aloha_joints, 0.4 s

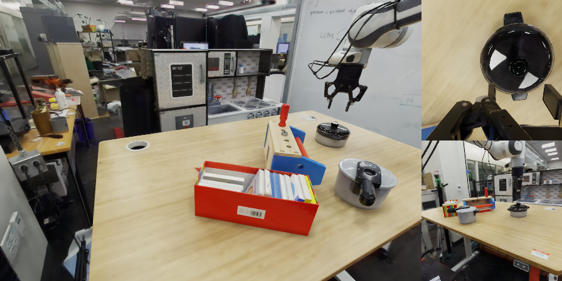R joints -30 29 16 -82 -7 111 -138, 668 -207 156, 0 2 -100, -84 -54 -1, 59. Camera 249 639 392, 77 -46 -45, -51 -86 2
[-0.522, 0.513, 0.276, -1.434, -0.114, 1.931, -2.411, 0.66]

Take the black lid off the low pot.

[-0.520, 0.502, 0.257, -1.434, -0.122, 1.927, -2.441, 0.66]
